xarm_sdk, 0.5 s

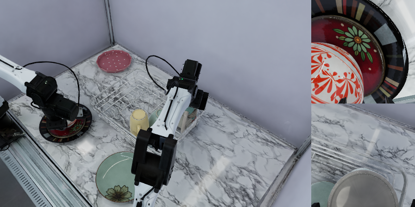R 543 -173 176, 56 24 -80, 39 -92 0, 93. L 155 156 94, 14 22 -97, -54 -80 -26, 41. Camera -30 -529 865, 50 46 -73, 68 -73 0
right.set_servo_cartesian([543.5, -172.7, 175.9, -179.9, -37.1, 22.8])
right.set_gripper_position(847)
left.set_servo_cartesian([155.4, 156.3, 93.5, -165.0, 0.5, -34.0])
left.set_gripper_position(378)

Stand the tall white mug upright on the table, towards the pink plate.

right.set_servo_cartesian([550.3, -169.7, 145.7, -180.3, -34.7, 23.1])
right.set_gripper_position(850)
left.set_servo_cartesian([153.6, 158.2, 99.9, -164.6, 0.1, -34.0])
left.set_gripper_position(381)
